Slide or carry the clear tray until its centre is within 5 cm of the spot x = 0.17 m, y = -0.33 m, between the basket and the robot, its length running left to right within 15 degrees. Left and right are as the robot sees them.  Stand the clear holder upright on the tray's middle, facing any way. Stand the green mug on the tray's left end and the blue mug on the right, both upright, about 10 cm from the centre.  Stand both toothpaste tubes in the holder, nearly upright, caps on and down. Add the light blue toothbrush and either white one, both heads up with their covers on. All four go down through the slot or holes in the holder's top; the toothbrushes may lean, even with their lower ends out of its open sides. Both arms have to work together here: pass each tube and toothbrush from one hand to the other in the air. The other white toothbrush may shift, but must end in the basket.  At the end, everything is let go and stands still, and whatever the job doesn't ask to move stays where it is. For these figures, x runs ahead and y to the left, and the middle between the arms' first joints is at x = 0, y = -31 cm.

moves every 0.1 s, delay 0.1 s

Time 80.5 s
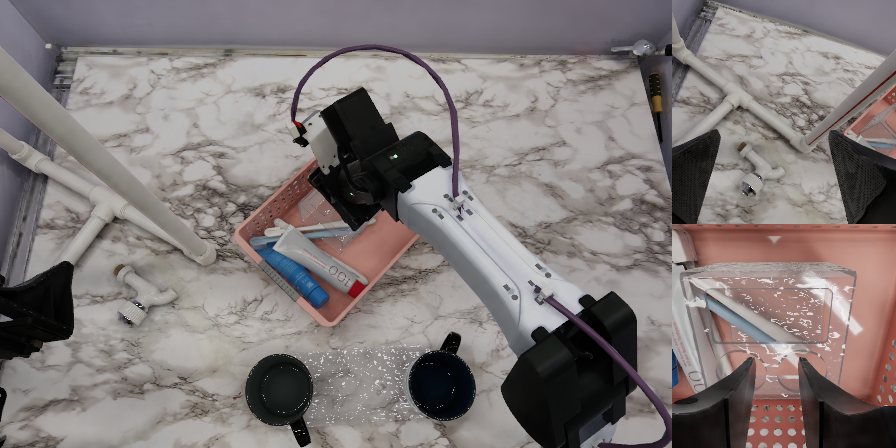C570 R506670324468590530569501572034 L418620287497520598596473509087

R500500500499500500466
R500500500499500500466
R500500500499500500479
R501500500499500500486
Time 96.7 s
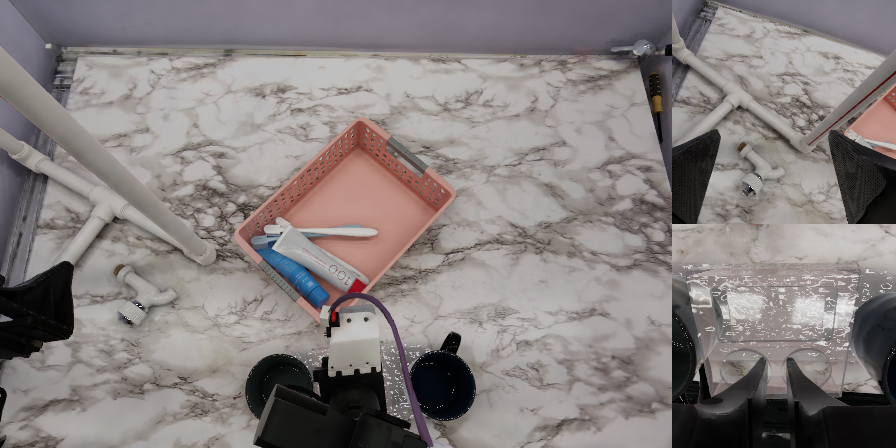C570 R507669256498587549599496510015 L418620287497520598596473509087

R501502499
R501502498
R501502498
R501502498
R501502499
R501502499
R503502498498500499520
R505502497498500498520
R507493495498499497518
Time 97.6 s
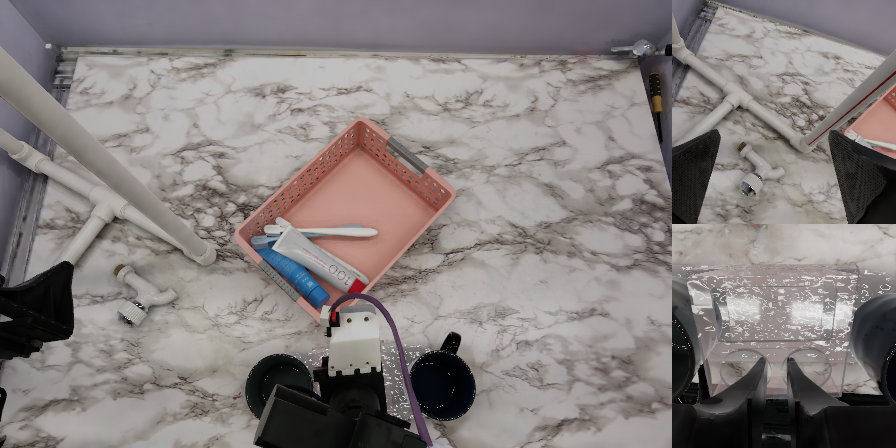C570 R507669256500587549599495510024 L418620287497520598596473509087

R504477492497498499500
R499462496497494501500
R494451500497491502500
R485452514496483504500
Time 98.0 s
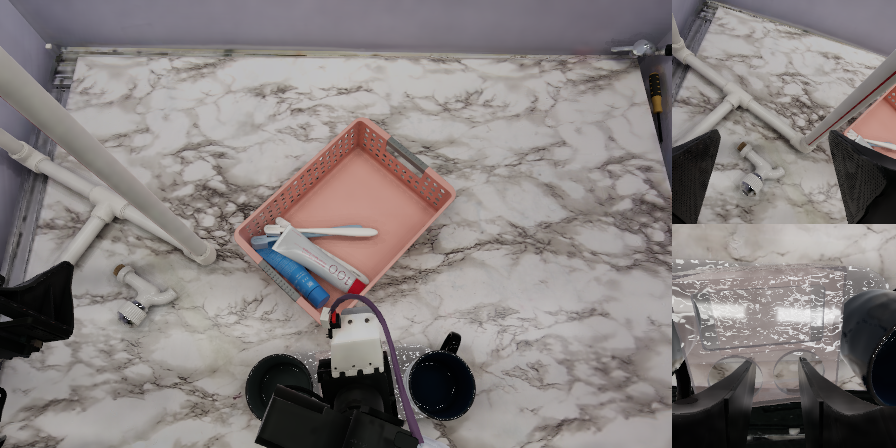C570 R510669256505588548599488512034 L418620287497520598596473509087

R481458524495477504500
R486470520494481503500
R484477523493479502500
R480480525493476503500
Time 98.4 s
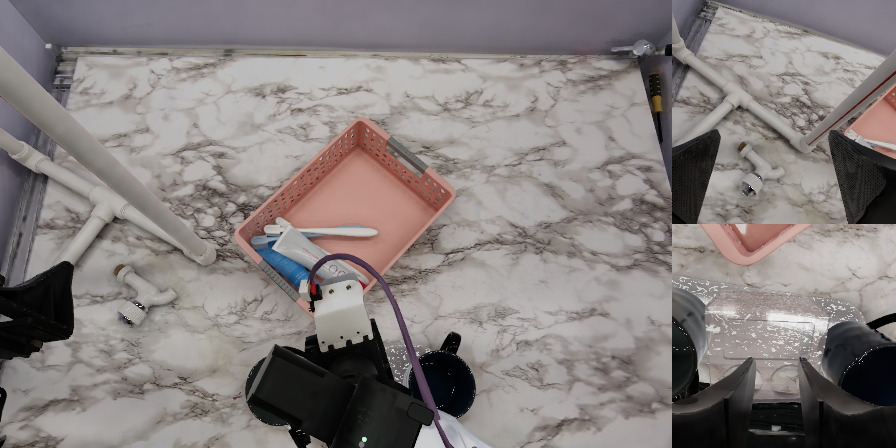C570 R508661264500588548596486525034 L418620287497520598596473509087

R479479522493479505500
R478479529494478506500
R475479532495476507500
R474481527495478508500
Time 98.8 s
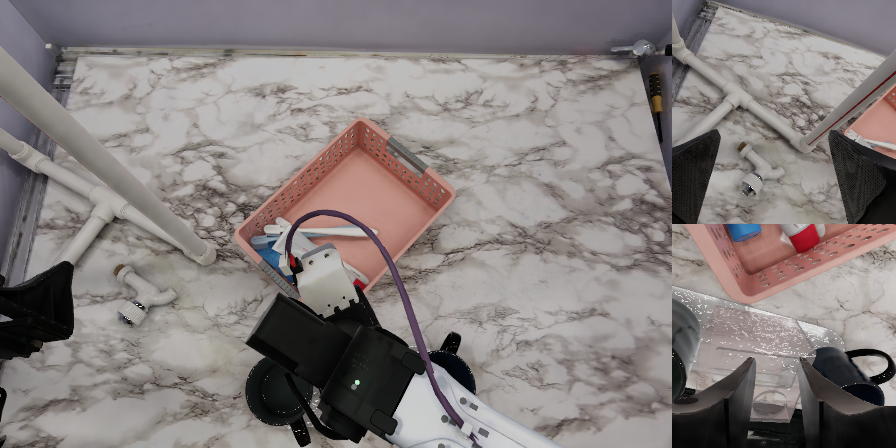C570 R507661273498591542589482542034 L418620287497520598596473509087

R476487530496479509500
R477492531496478509500
R477490527497481510500
R478497529497482510500
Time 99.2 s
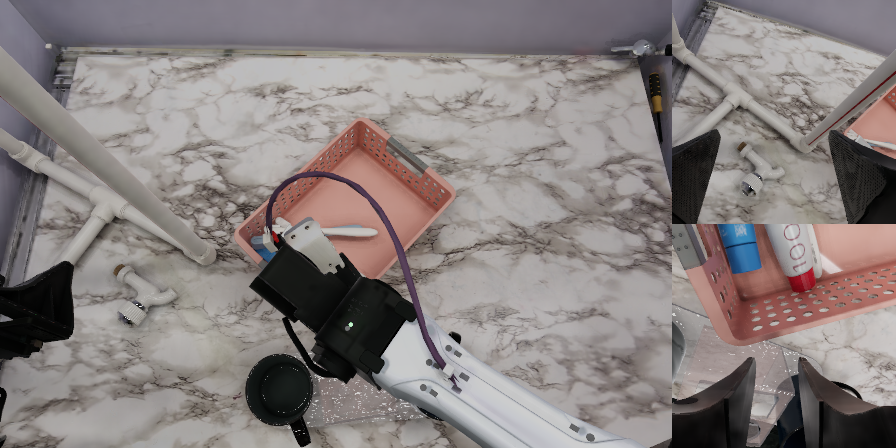C570 R506664283495593537580482557034 L418620287497520598596473509087

R479500528497482509500
R480505529498483509500
R483512528498485508500
R486515522497487507500
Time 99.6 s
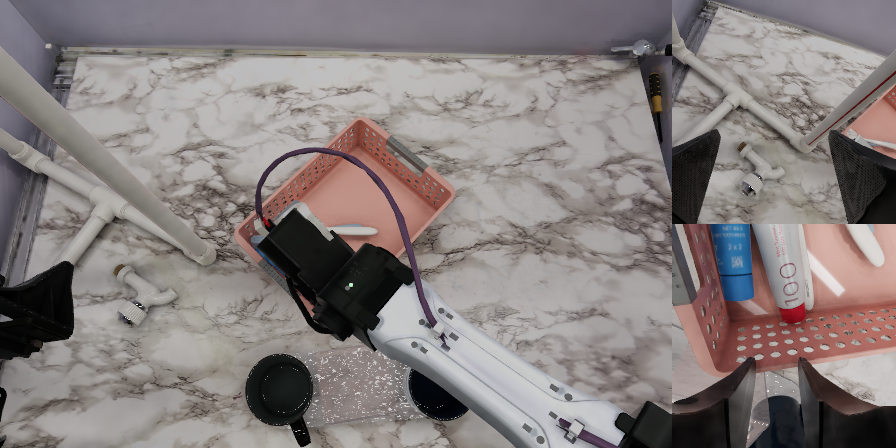C570 R505668291490594533572483568034 L418620287497520598596473509087

R485505514497488508500
R483496510498490510500
R483493508499491510500
R484492507499493510500
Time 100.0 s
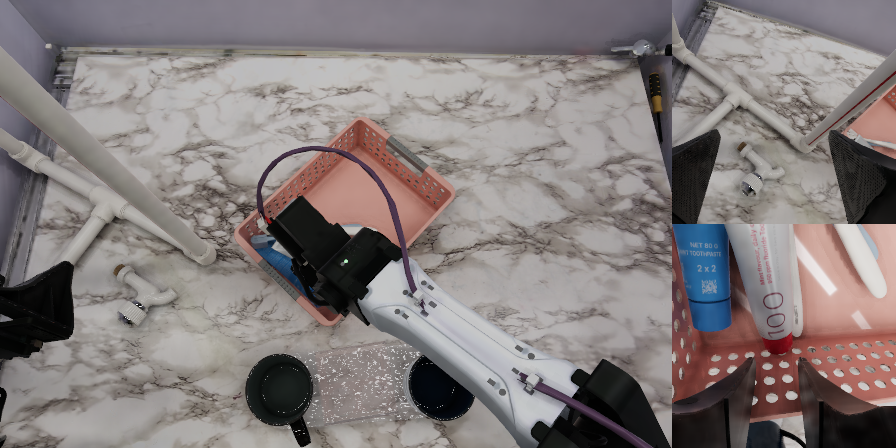C570 R507675295491595530565483574034 L418620287497520598596473509087

R484492507499494510500
R485493507498494510500
R485493507498494510500
R485493506498495510500
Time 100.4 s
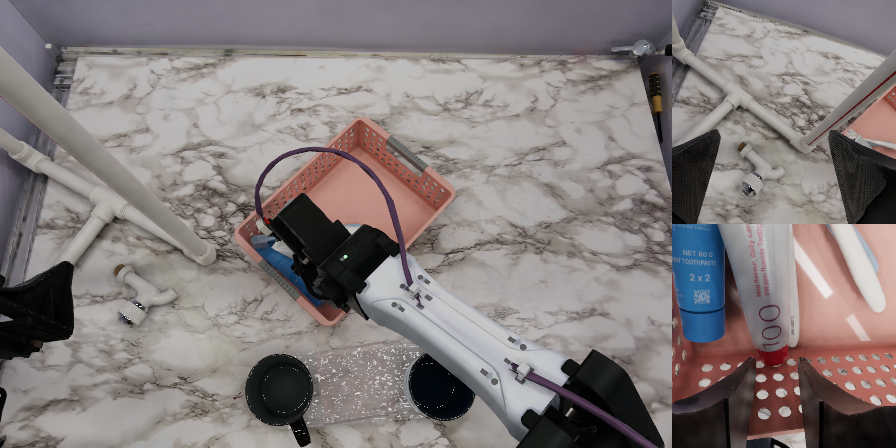C570 R507678297491595529562483577034 L418620287497520598596473509087

R485489504498496511500
R484487502498497511500
R484485501498497511500
R484485501498497511500
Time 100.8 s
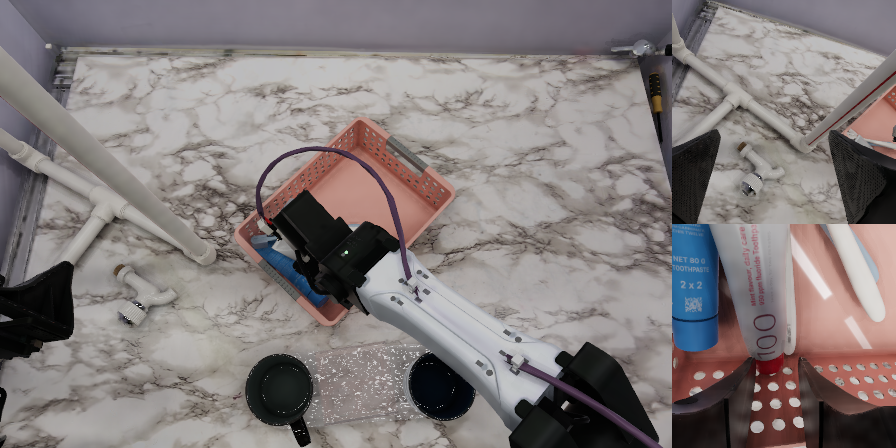C570 R507679298490595528560483578034 L418620287497520598596473509087

R484485501498498511500
R484485501498498510500
R485485501499498510500
R486485502500499509500
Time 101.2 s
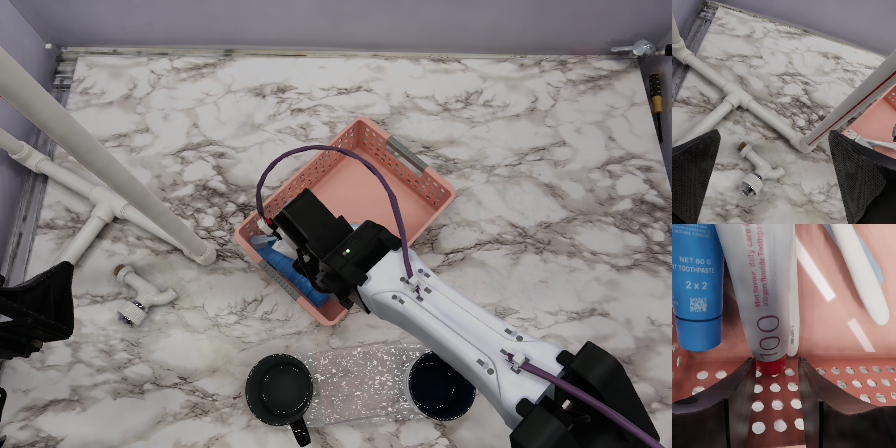C570 R506679298488596527560486579034 L418620287497520598596473509087

R489486502501499507500
R492487502501499505500
R495489502502500503500
R498491501
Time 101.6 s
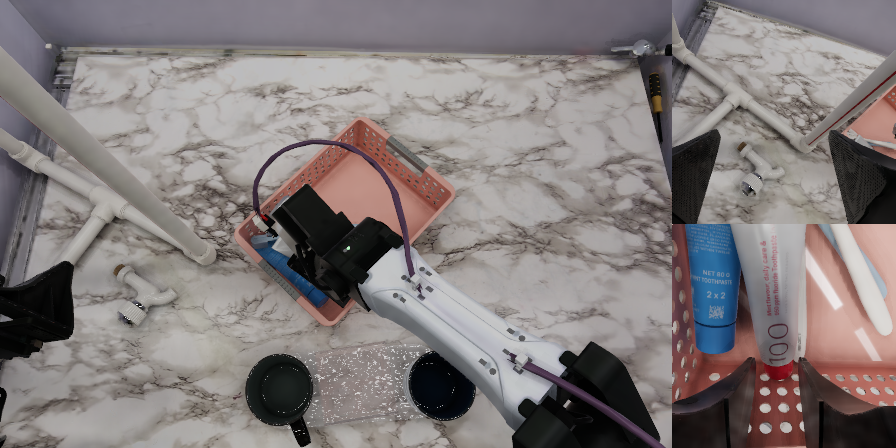C570 R503678298482595525560490580034 L418620287497520598596473509087

R500493501
R501494500
R501497500
hold
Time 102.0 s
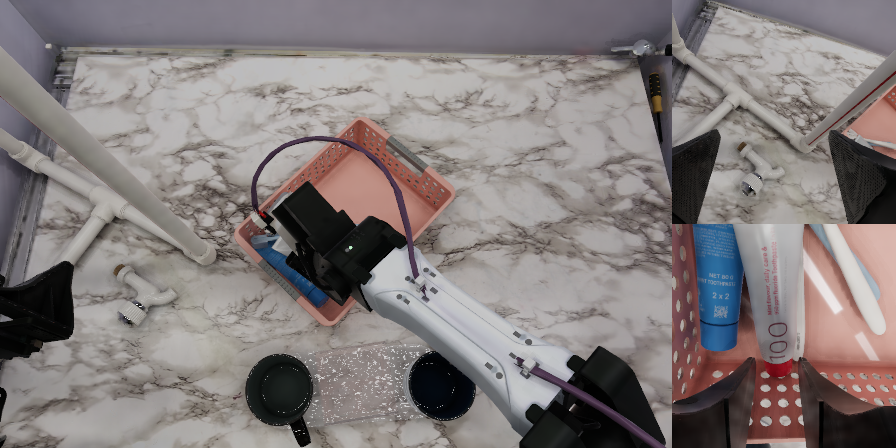C570 R503676299480594527560490579034 L418620287497520598596473509087

R502502500
R502502500
R501502499
R501502499
R501502499
R501502499
R501502499
R501502499
R510484491497507500491
R519465483495515500491
R525451479495519502494
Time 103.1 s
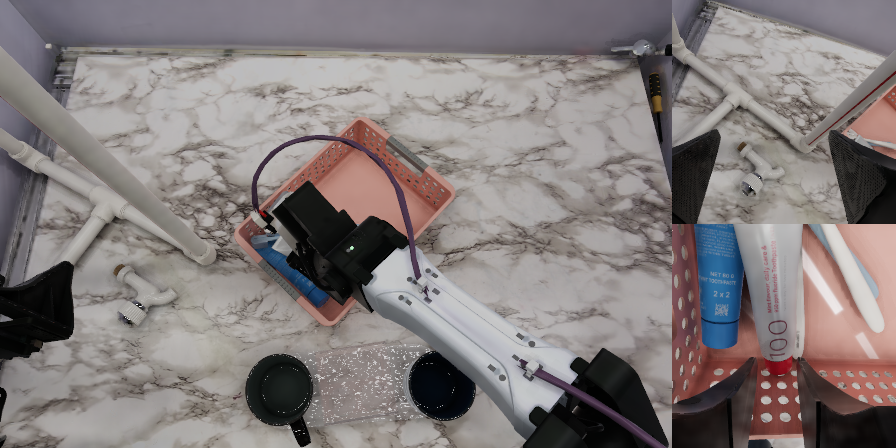C570 R503675298481595526561491578028 L418620287497520598596473509087

R527442480498521504500
R531450480500520505500
R535463478499519505500
R540482473497517503500
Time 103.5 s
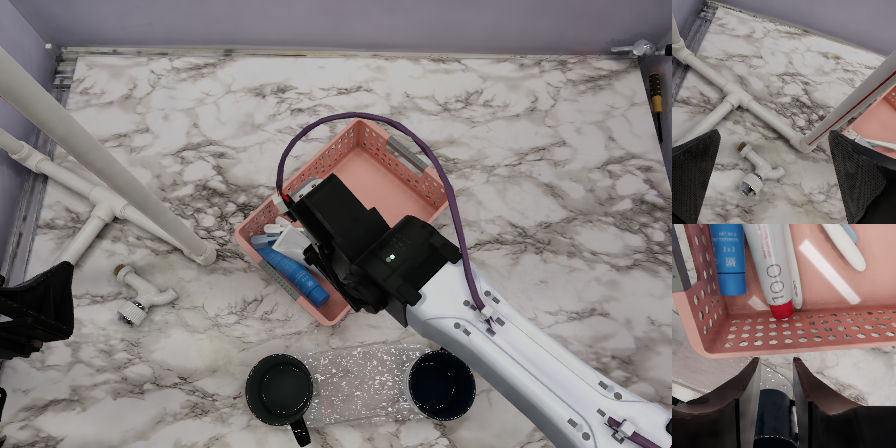C570 R509657293479593531574495567025 L418620287497520598596473509087

R545497468495516501500
R535506475495512499500
R533511475496510499500
R533514476497509499500
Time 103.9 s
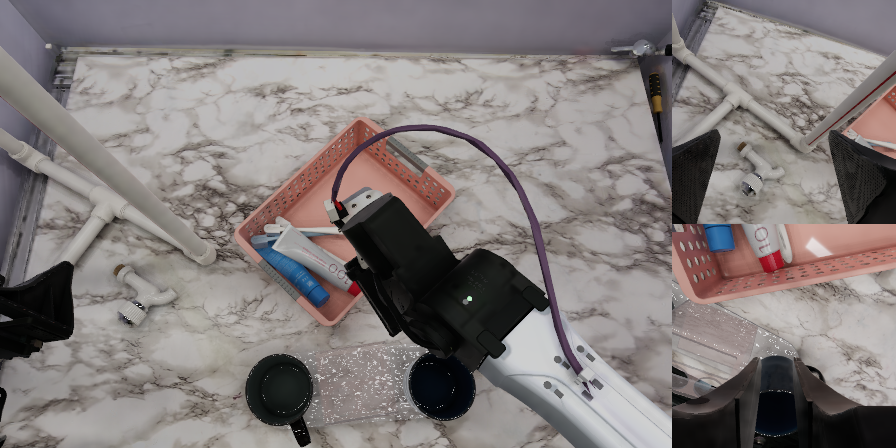C570 R519652284479592533582498558025 L418620287497520598596473509087

R537518473496509499500
R538515474498509500500
R535514476499509501500
R533516477499508500500
